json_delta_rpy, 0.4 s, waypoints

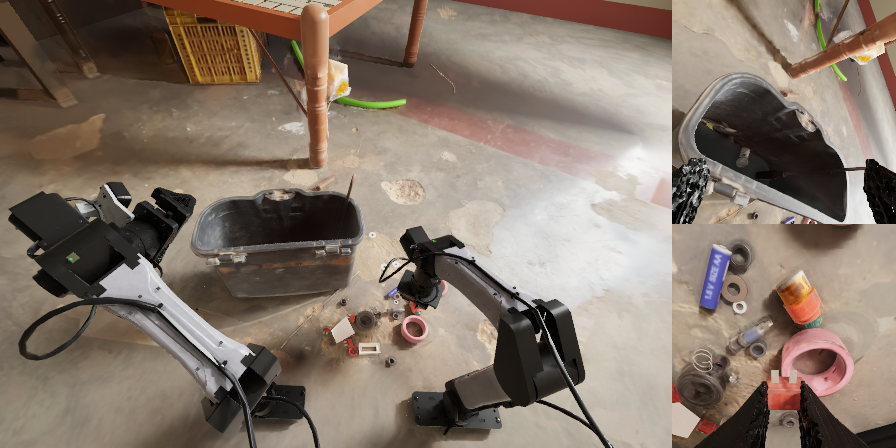R 234 -144 96, -1 0 -100, -46 -89 1, 19. L 236 361 427, 87 -9 -49, 34 -62 71, 94. Camera -101 56 850, 62 2 -78, 4 -100 1

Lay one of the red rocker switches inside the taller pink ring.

{"right": {"position": {"x": -32.0, "y": -11.6, "z": -40.4}, "rotation": {"roll": 0.0, "pitch": -1.6, "yaw": 18.1}, "grip": 0.13}, "left": {"position": {"x": -0.1, "y": -0.2, "z": 0.1}, "rotation": {"roll": 0.0, "pitch": -0.1, "yaw": -0.1}}}
